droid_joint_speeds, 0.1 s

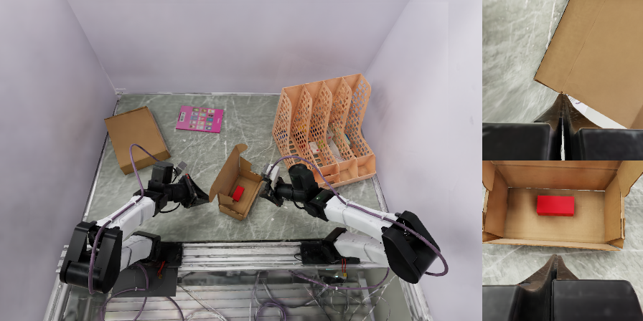R joints 38 64 22 8 -24 -15, 198 -74 76, 34 79 -51, 92 -40 0, 0. L joints -14 64 19 -3 41 -53, 185 119 74, 33 -77 -55, 21 -51 83, 0. Camera -183 45 949, 51 -5 -86, -2 -100 4

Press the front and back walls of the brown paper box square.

[0.17, 0.12, -0.27, 0.37, 0.18, 0.14, 1.00, 0.18, 1.01, 0.88, -1.09, 0.16, 1.44, 1.00]
